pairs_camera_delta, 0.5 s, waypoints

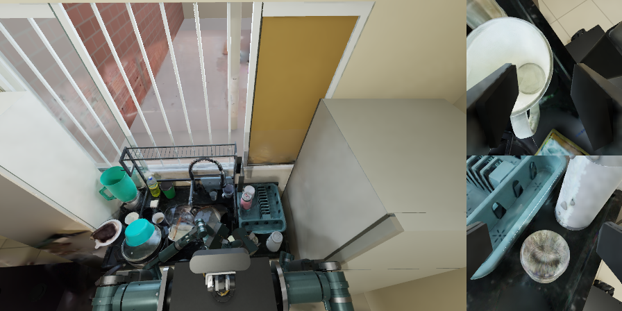R 130 511 1191, 59 17 79, 55 64 -54, 80. L -38 555 1183, 50 68 53, -48 73 -49, 38. Camera 1544, 1 -65 -76

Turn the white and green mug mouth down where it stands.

R: position x=+1 y=+2 z=+1 rotation rx=-0.4 ry=-0.2 rz=+0.0 grip=-1 | L: position x=+16 y=+29 z=+19 rotation rx=-0.1 ry=+0.0 rz=+0.0 grip=-2
